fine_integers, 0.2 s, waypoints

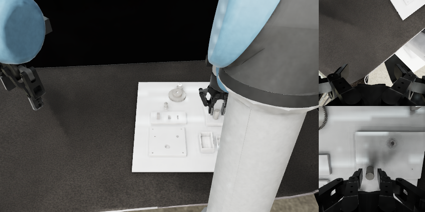R 490 -222 59, 0 0 -100, -7 -100 0, 29. L 326 254 311, 1 2 -100, -66 -75 -2, 85. Camera -117 6 717, 69 -5 -72, -7 -100 0
49032,-22155,5915,-31388,1126,-37,2914,32587,25375,31077,-29227,10996,-15,8496

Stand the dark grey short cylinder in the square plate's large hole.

49032,-22155,5915,-31386,1120,-18,21,32585,25376,31071,-29227,10996,-13,8495
